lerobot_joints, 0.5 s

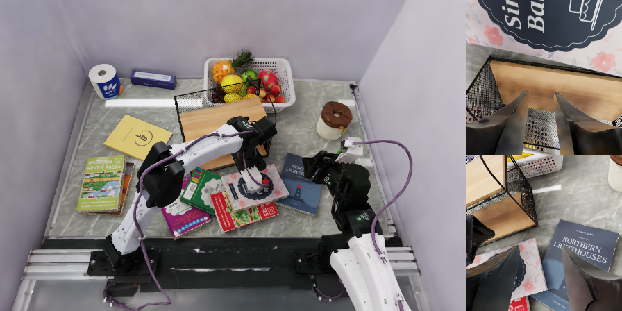R joints 6 28 25 -13 -4 18, 251 -260 208, 95 16 -27, 8 -95 -31, 52. L joints -54 129 114 -67 3 107, 315 -68 97, 4 -16 -99, -32 93 -16, 32. Camera -187 9 973, 51 -3 -86, -2 -100 3
{"right_j1.pos": 6.1, "right_j2.pos": 27.8, "right_j3.pos": 24.6, "right_j4.pos": -13.5, "right_j5.pos": -3.8, "right_j6.pos": 17.8, "right_grip.pos": 58, "left_j1.pos": -53.8, "left_j2.pos": 129.3, "left_j3.pos": 114.4, "left_j4.pos": -67.0, "left_j5.pos": 3.3, "left_j6.pos": 107.5, "left_grip.pos": 36}

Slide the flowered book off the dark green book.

{"right_j1.pos": 6.1, "right_j2.pos": 27.8, "right_j3.pos": 24.6, "right_j4.pos": -13.5, "right_j5.pos": -3.8, "right_j6.pos": 17.8, "right_grip.pos": 57, "left_j1.pos": -54.2, "left_j2.pos": 130.0, "left_j3.pos": 106.9, "left_j4.pos": -58.2, "left_j5.pos": 2.8, "left_j6.pos": 107.0, "left_grip.pos": 0}
